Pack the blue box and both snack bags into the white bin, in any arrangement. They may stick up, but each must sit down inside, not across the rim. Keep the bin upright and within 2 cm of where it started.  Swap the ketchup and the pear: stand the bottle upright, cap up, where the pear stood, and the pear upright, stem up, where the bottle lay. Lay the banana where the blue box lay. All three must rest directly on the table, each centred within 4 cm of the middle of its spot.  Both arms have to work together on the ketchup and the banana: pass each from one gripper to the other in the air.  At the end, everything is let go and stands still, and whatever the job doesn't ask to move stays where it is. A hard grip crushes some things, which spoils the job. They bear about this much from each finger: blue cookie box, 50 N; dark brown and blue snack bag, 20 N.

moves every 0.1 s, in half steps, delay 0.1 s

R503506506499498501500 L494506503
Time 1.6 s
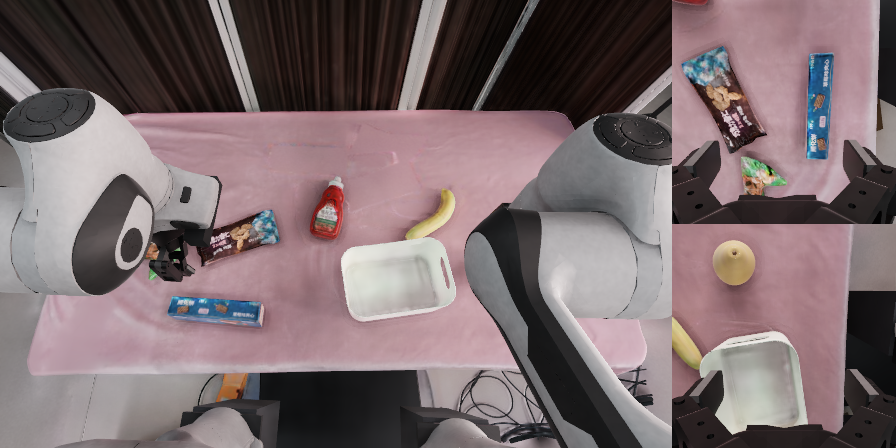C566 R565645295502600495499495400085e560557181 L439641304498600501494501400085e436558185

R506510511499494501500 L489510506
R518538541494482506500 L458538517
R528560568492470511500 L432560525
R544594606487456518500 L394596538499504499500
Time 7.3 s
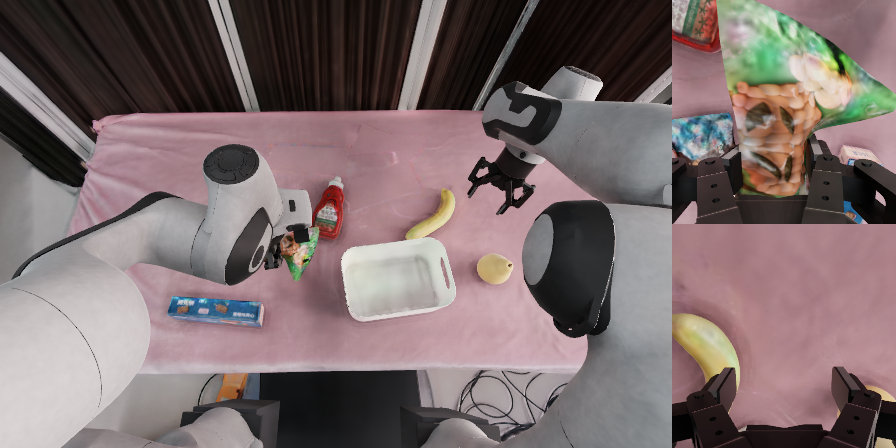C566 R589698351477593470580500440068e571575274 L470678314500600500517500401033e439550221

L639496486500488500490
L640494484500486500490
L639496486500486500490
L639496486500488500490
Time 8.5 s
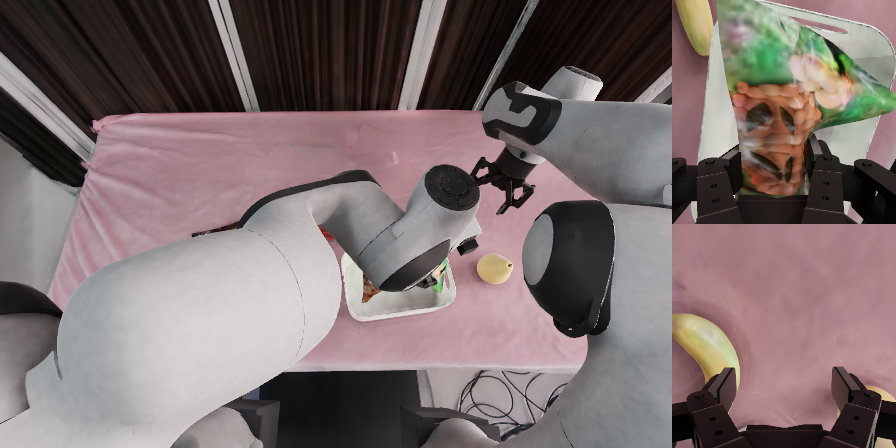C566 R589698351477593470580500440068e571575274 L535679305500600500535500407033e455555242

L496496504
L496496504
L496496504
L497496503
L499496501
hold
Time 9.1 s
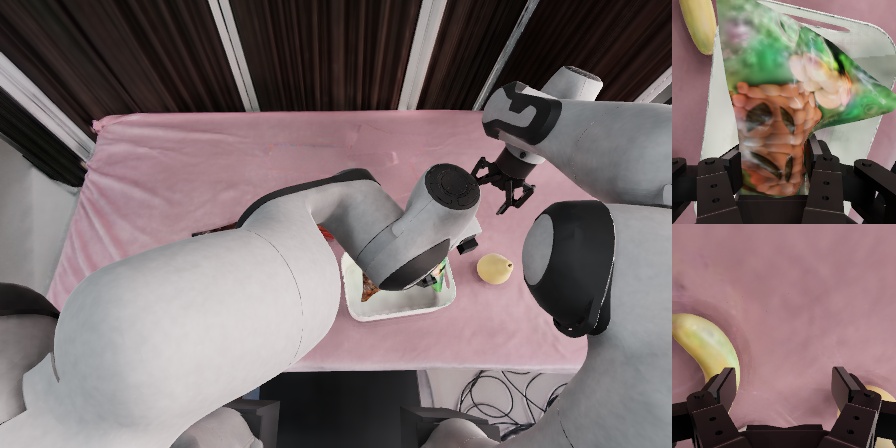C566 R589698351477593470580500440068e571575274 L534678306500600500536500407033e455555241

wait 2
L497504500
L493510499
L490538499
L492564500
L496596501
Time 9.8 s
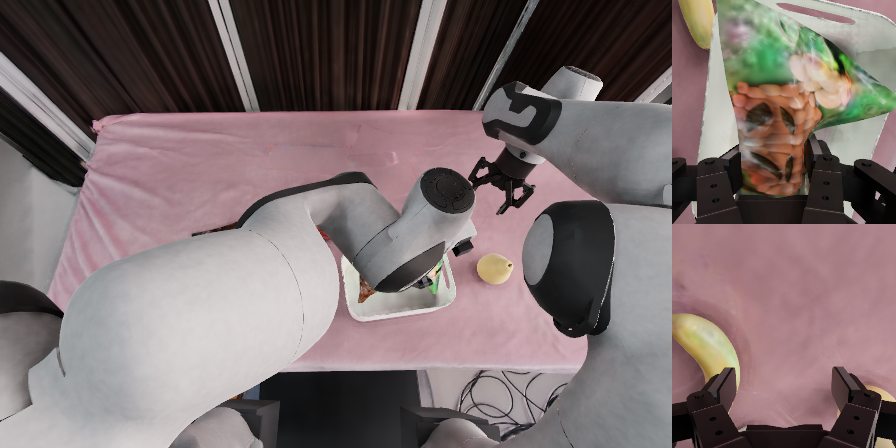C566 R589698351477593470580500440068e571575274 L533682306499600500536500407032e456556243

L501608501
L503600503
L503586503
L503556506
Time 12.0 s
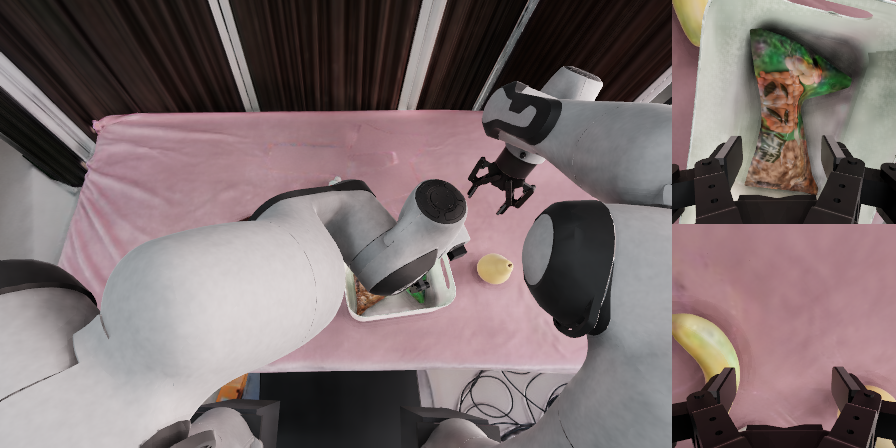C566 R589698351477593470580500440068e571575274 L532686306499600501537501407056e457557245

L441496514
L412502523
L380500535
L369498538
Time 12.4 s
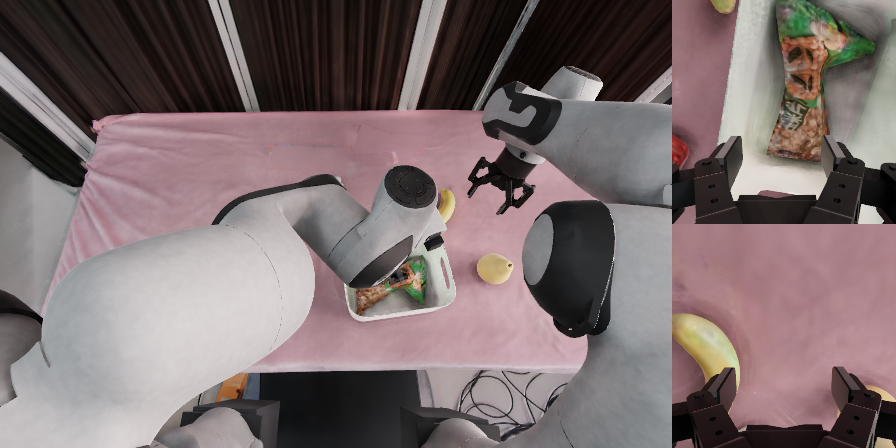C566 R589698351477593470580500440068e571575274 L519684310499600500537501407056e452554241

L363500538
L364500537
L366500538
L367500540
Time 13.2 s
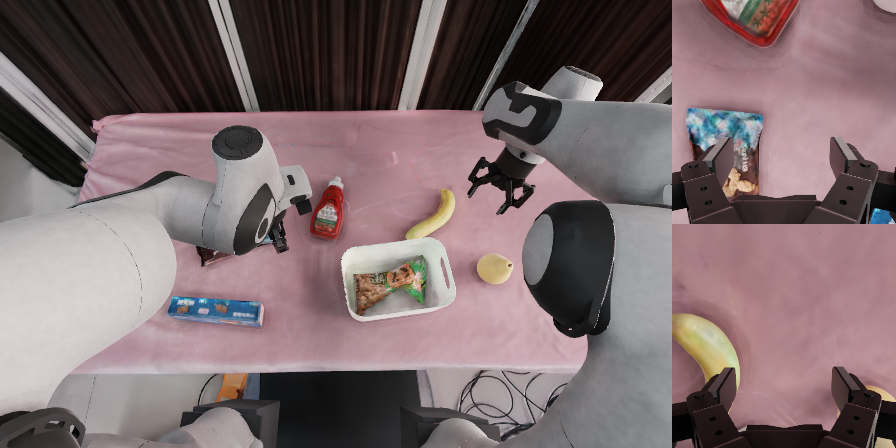C566 R589698351477593470580500440068e571575274 L461684328500600500536500407071e440552237

L387536537500500500510
L401564534
L438572523
L463556514
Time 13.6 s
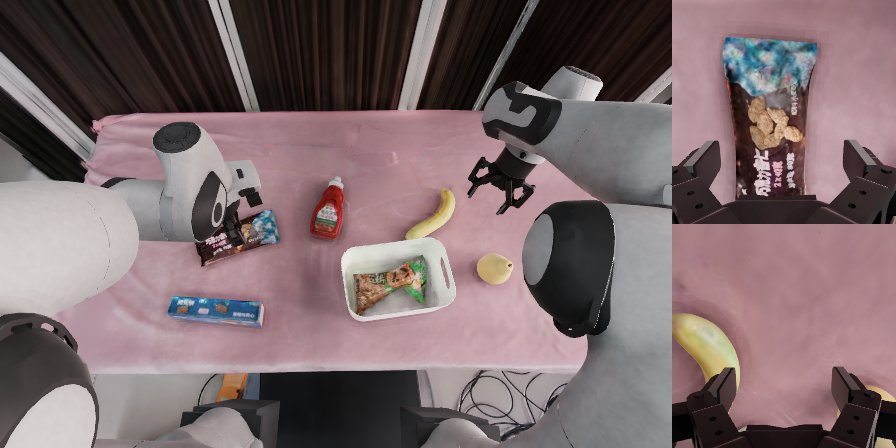C566 R589698351477593470580500440068e571575274 L438693335500600500537500407085e437554245

L492520506
hold
hold
hold
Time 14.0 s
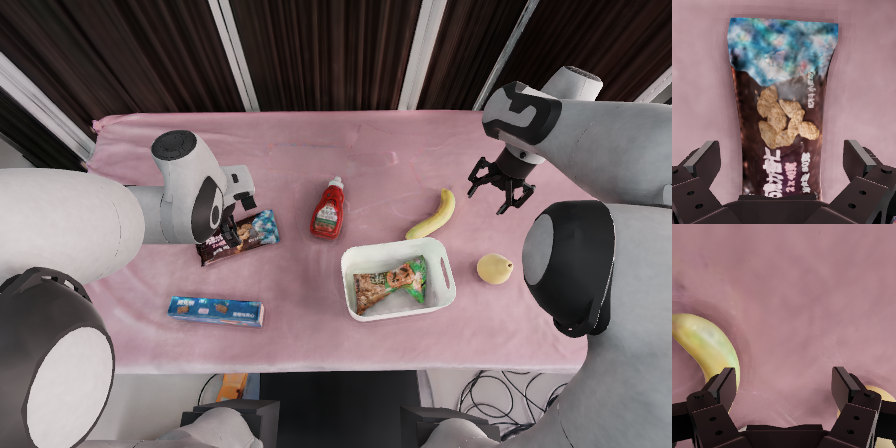C566 R589698351477593470580500440068e571575274 L435698336499600501536501407085e436556251

hold
hold
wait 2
L499500499496500499500
L496500499494500497500
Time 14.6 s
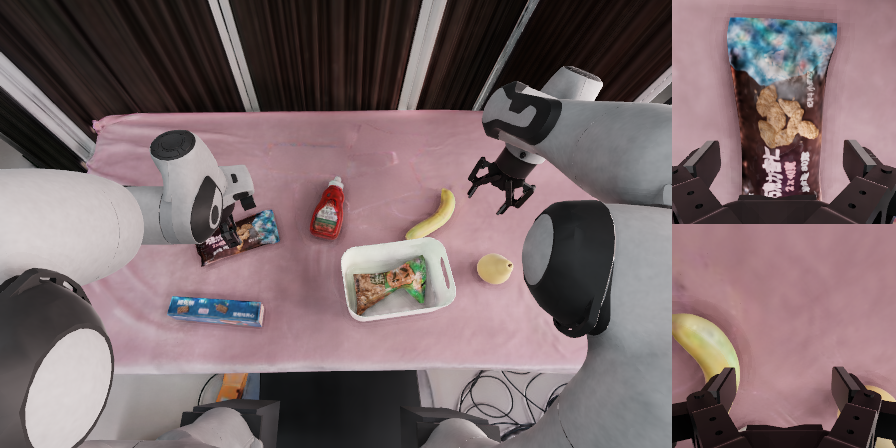C566 R589698351477593470580500440068e571575274 L435698336500600500536500407085e436556252

L483514503484500493500
L475534503473500490500
L472564506470500490500
L477578511476500490500
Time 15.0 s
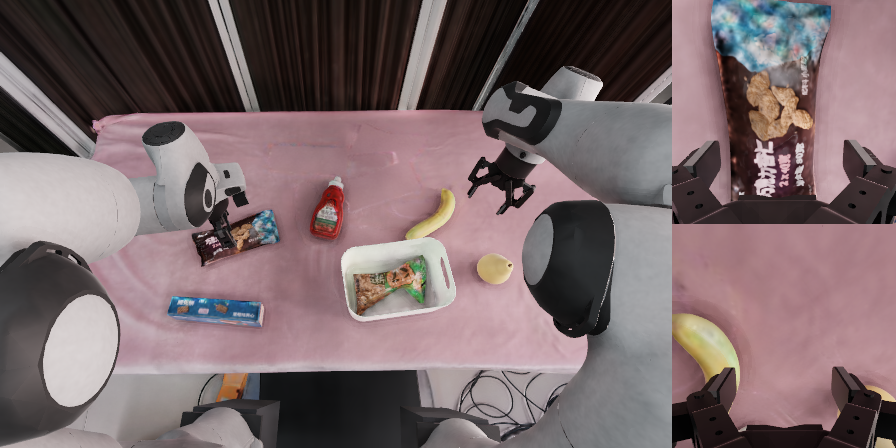C566 R589698351477593470580500440068e571575274 L431702335505599487536486408085e434559257

L493562501486500494500
L497536497494500497500
L506506492
L506502483504500501500
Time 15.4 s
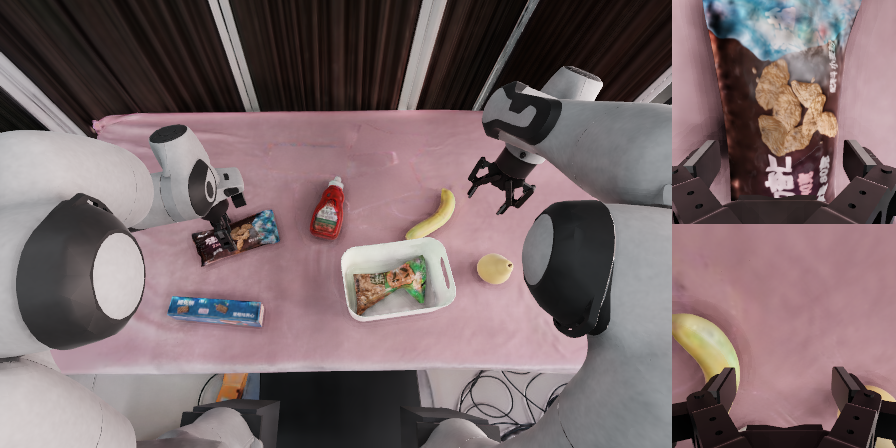C566 R589698351477593470580500440068e571575274 L430713335509597478535476410085e433566268

L503510489520500508500
L501516496533500513500
L501518493531500514500
L500516492523498511500
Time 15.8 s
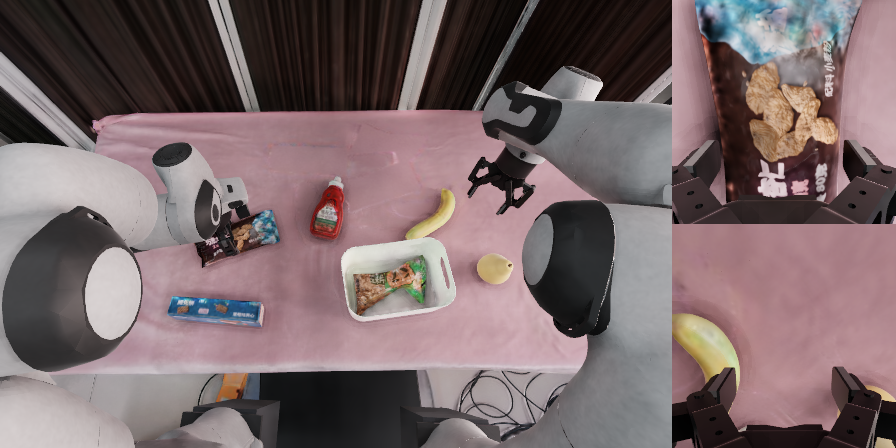C566 R589698351477593470580500440068e571575274 L430715334503600493536492407085e434564266

L496506501511498506500
hold
L499500501500500500492
L499500501500502500492
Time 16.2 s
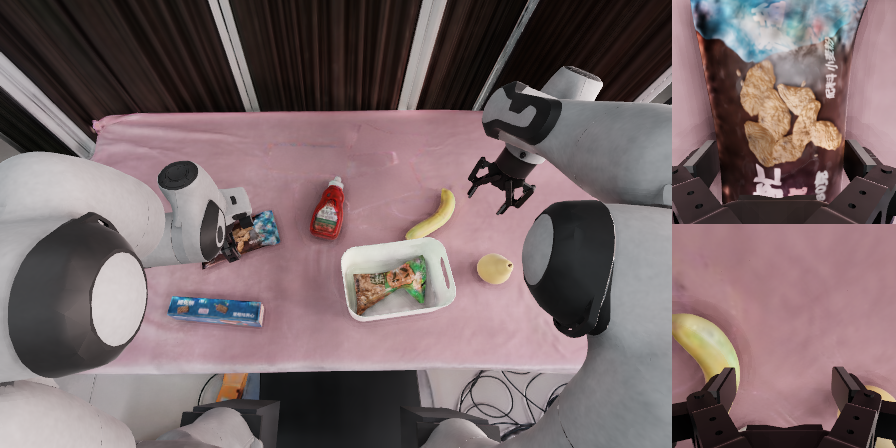C566 R589698351477593470580500440068e571575274 L430716333500600500537500407084e435563265

L501500499500500500494
hold
hold
hold
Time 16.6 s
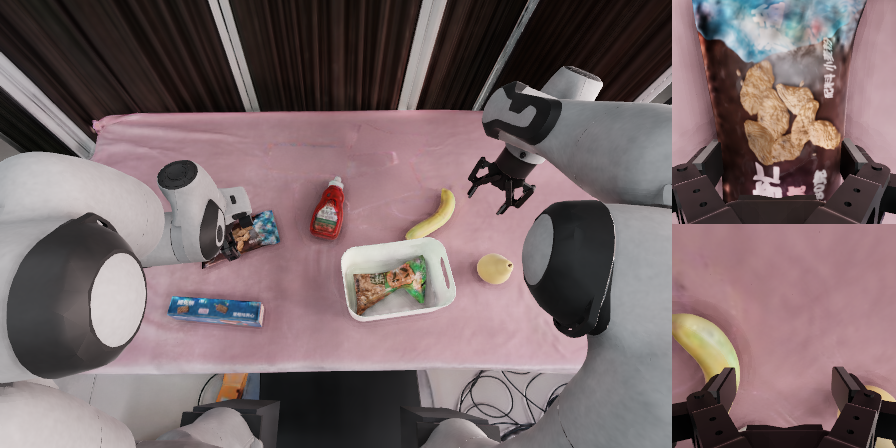C566 R589698351477593470580500440068e571575274 L430716333500600500537500407077e435563265

L503498500
L504492499
L533464490500504500500
L559436480
L562398480500504500500
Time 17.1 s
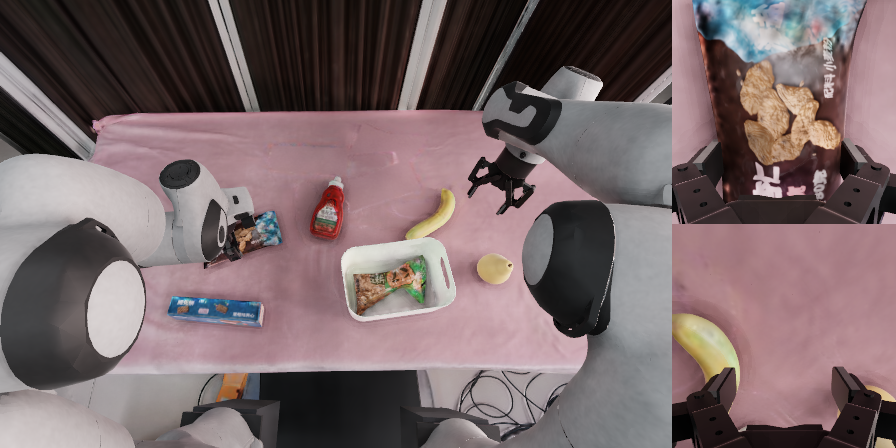C566 R589698351477593470580500440068e571575274 L434712332500600500535500406076e436561261

L544384484
L511386494
L501396496
L499430499
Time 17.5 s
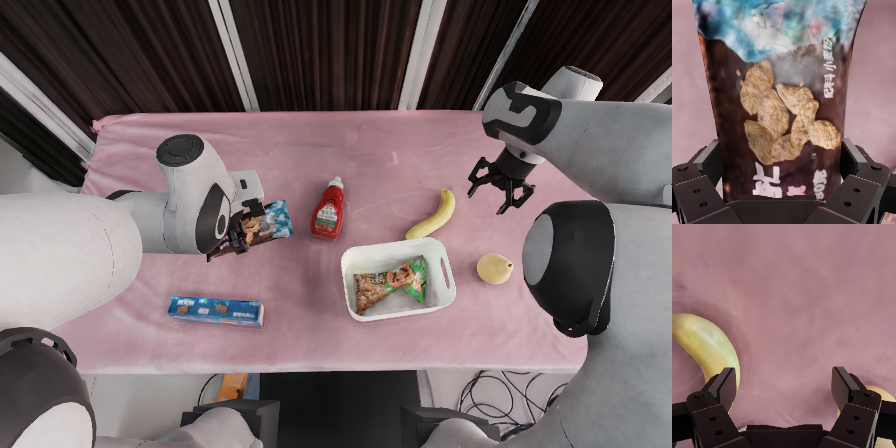C566 R589698351477593470580500440068e571575274 L442690330501600501534500406076e437553241

L497452500
L497480500
L497492500
L497496500
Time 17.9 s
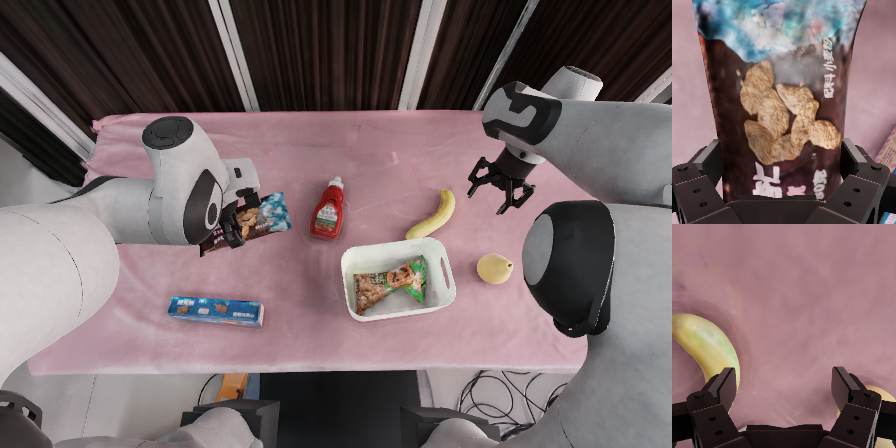C566 R589698351477593470580500440068e571575274 L442682330501600500534500406076e437551234

L497496500
L497496503
L497496503
L499496501
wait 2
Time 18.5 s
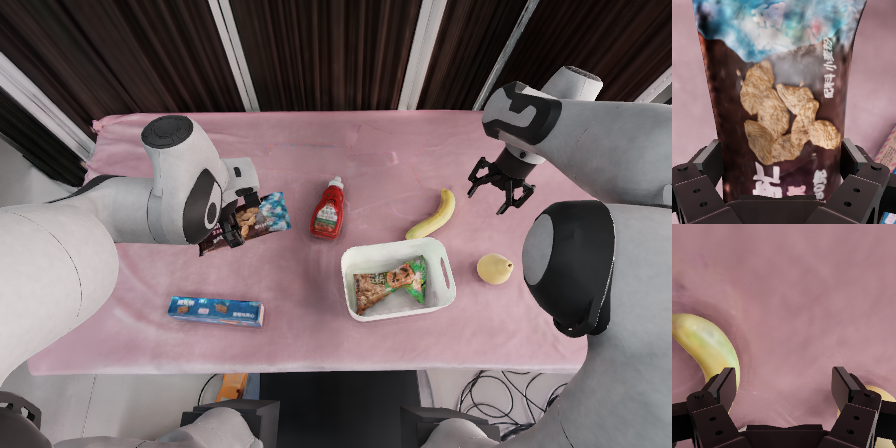C566 R589698351477593470580500440068e571575274 L442682330500600500534500406076e437551234

hold
L504500499
L510500496
L542500486500504500500
L571500477500506500500
L610500466500506500500
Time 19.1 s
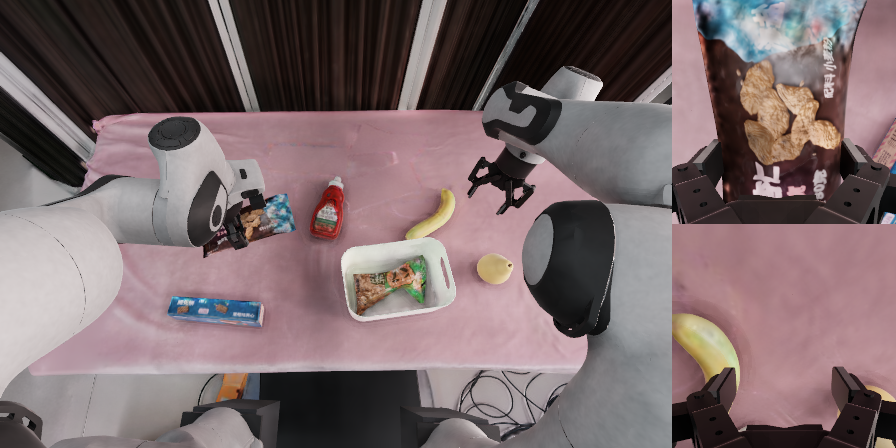C566 R589698351477593470580500440068e571575274 L447682328500600500532500405076e437551233

L624500460500508500500
L637500456500508500500
L637500456500508500500
L636500457501508499500
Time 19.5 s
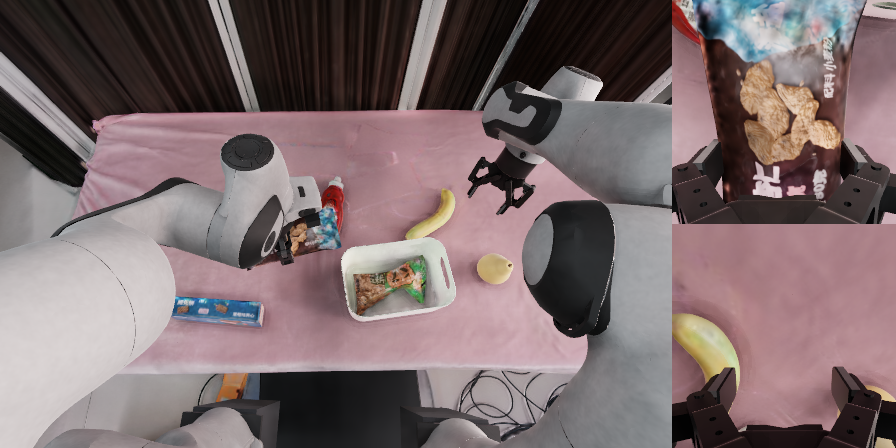C566 R589698351477593470580500440068e571575274 L473681320499600500526500404076e441551230

L637500459500508497500
L639502460499508499500
L639502460499508499500
L630502463500508500500
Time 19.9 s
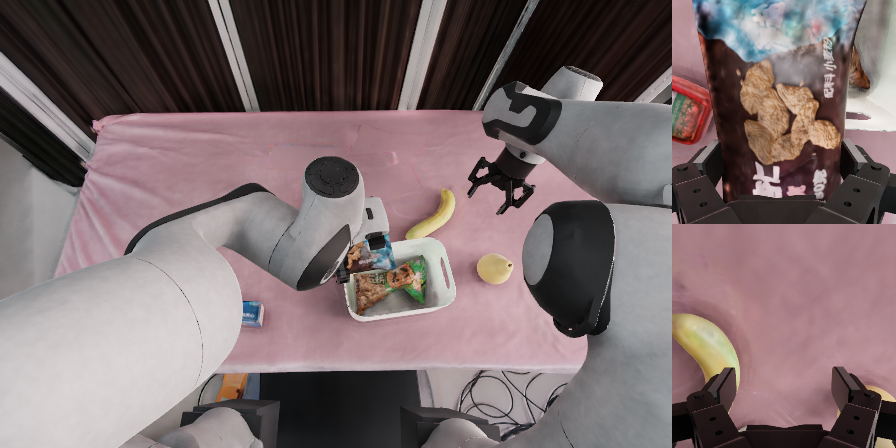C566 R589698351477593470580500440068e571575274 L502681310500600500520500402076e446551231

L622502463500508500500
L592516473499506501500
L569530482499504501500
L530560496
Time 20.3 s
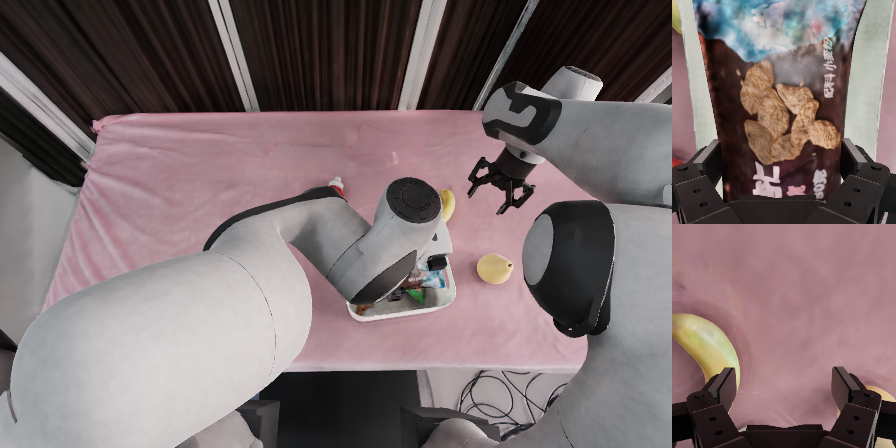C566 R589698351477593470580500440068e571575274 L524683303500600500514500401076e453554238

L514578500
L504580501
L503568503
L504542501
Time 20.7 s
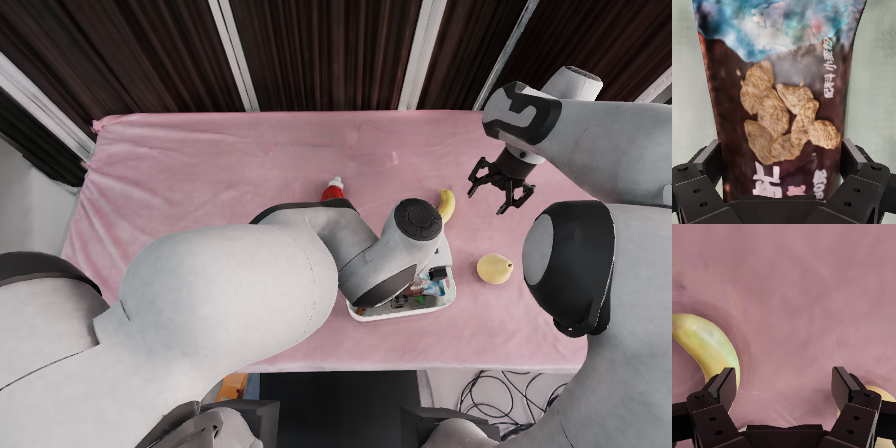C566 R589698351477593470580500440068e571575274 L527698302499600500514500401076e458558248

L504528501
L504514501
L501508501
hold
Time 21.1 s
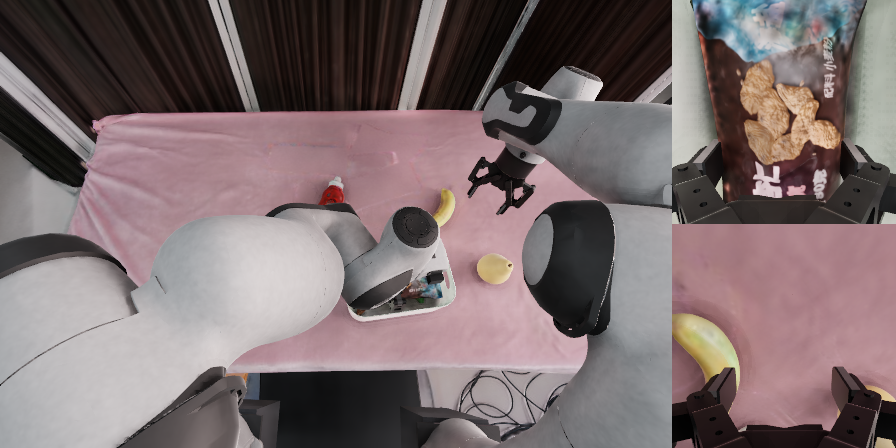C566 R589698351477593470580500440068e571575274 L527703303499600500514500401076e460560252

hold
hold
hold
hold
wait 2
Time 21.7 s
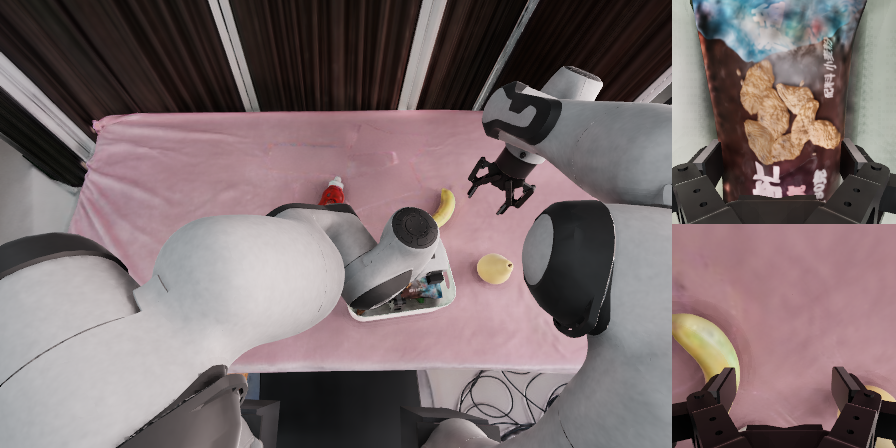C566 R589698351477593470580500440068e570575274 L527703303500600500514500401076e460560252

hold
R489494506 L501498499500500500509
R477486508 L500494500500500500509
R445486521 L500470500500500500506
R422490530500498500500 L500446500
R432498525 L496414496
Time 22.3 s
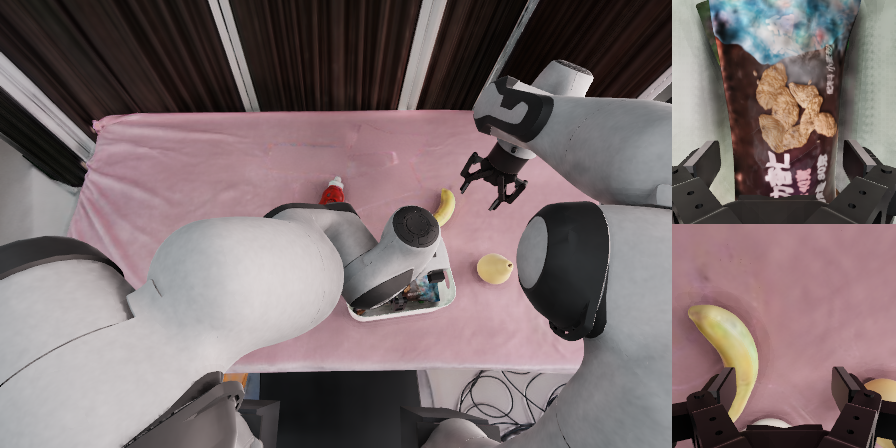C566 R581696354477593470580501440068e569575274 L527700303500600501514501401085e459559250

R458502517 L492400494
R492500506 L466410492497502500500
L445430490496504499500
L404468486494506497500
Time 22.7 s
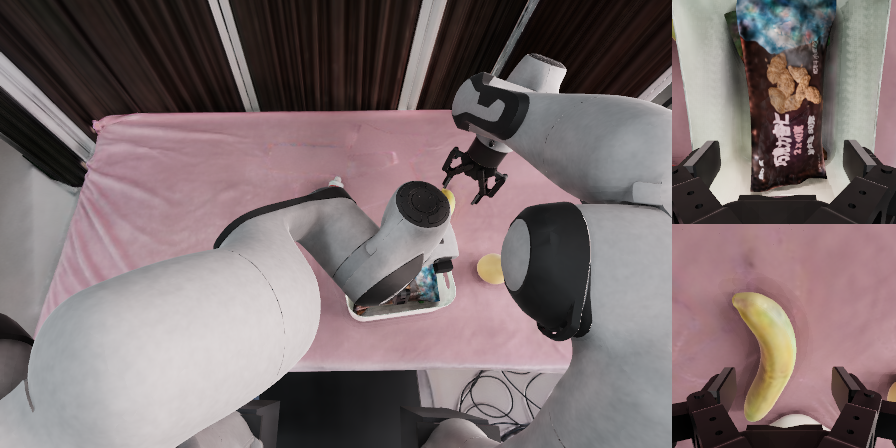C566 R574696357477593470581500441068e566576275 L524681302500600500513501401085e452553236

L380488482493508496500
L359504477493508496500
L359508477494508494500
L360514479494510494500
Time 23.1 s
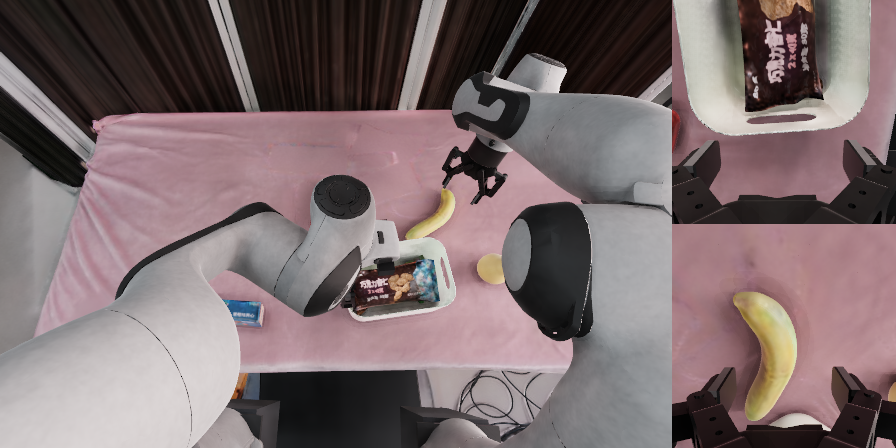C566 R574696357477593470580501441068e566576275 L498679299502600496508496400085e443550221

L360520479494510494500
L360522482494508494487
L360522482496508496487
L357522482496510496490
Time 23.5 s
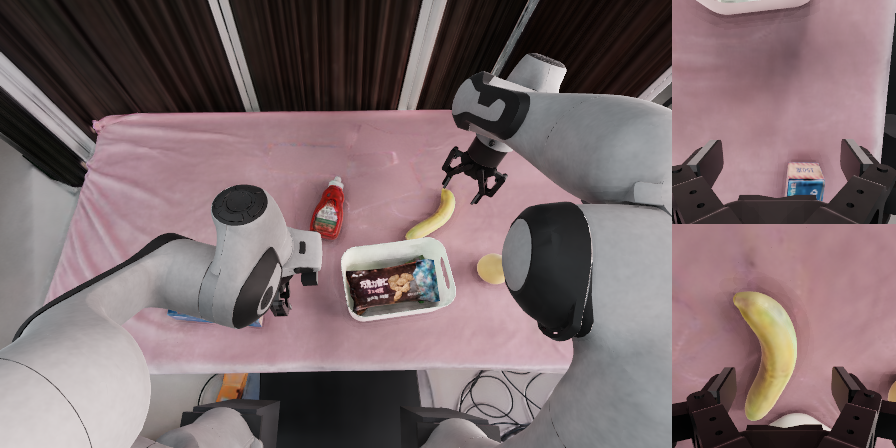C566 R574696357477593470580500441068e566576275 L469683295505600492502492400077e436550211

L357522482496510496500
L367520483496508496500
L377518485496508496500
L412512489497506497500
